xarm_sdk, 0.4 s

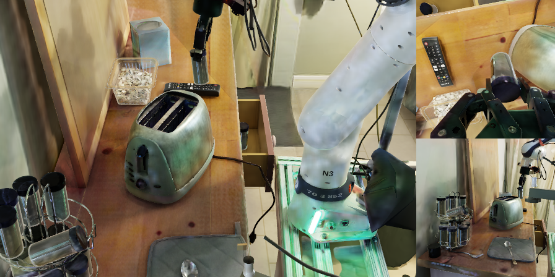R 323 -273 223, 17 10 -98, 8 99 12, 45. Camera 213 959 874, 6 -80 -60, -100 -7 0
arm.set_servo_cartesian([322.7, -273.5, 223.4, 173.2, 9.1, 174.3])
arm.set_gripper_position(431)

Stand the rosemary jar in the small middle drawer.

arm.set_servo_cartesian([228.9, -366.2, 159.2, 172.7, 11.5, 176.3])
arm.set_gripper_position(45)
